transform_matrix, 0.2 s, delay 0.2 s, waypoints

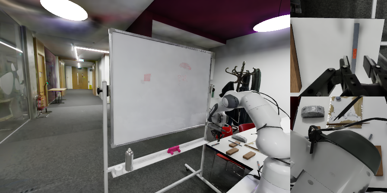R 416 515 60, 0 -1 -100, 2 100 -1, 32. Camera -859 -121 665, 49 86 -13, 87 -49 4
matrix: -1.000 0.019 -0.004 0.416 0.019 1.000 -0.012 0.515 0.003 -0.012 -1.000 0.060; gripper: 0.032

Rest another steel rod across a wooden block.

matrix: -1.000 0.023 -0.005 0.416 0.022 1.000 0.001 0.517 0.005 0.001 -1.000 0.062
